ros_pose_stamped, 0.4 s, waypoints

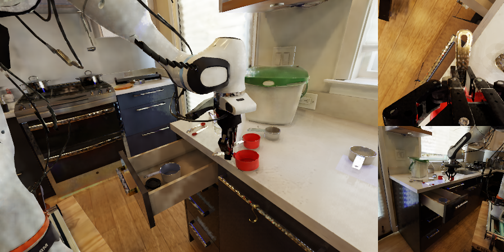R 521 -199 28, -1 0 -100, 96 28 -1, 14. Camera 80 -479 372, 64 65 -41, 69 -72 -8
pose: {position: {x: 0.5207, y: -0.1990, z: 0.0281}, orientation: {x: -0.601, y: -0.799, z: 0.001, w: 0.004}}
gripper: {position: 0.0143}

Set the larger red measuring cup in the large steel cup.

pose: {position: {x: 0.5115, y: -0.1537, z: 0.0735}, orientation: {x: -0.602, y: -0.799, z: -0.001, w: 0.003}}
gripper: {position: 0.0000}
